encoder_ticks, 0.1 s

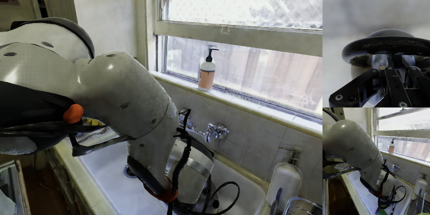R joints -56 59 27 -94 -145 182 -75, 621 -250 -11, 58 -4 -81, -12 -99 -3, 15. Camera 174 -527 575, 59 67 -46, 76 -65 2
1410,2723,2355,981,395,4117,1195,15

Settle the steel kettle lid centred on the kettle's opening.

1410,2716,2350,974,398,4120,1193,0
